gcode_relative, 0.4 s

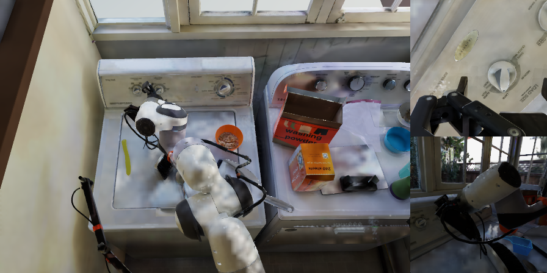R 760 547 118, 80 20 -56, 30 68 67, 85. Camera 16 155 1239, 46 11 -88, 24 -97 0

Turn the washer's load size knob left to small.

G91 G1 X0.6 Y0.5 Z0.3 A-0.1 B-0.1 C0.0 S80.6
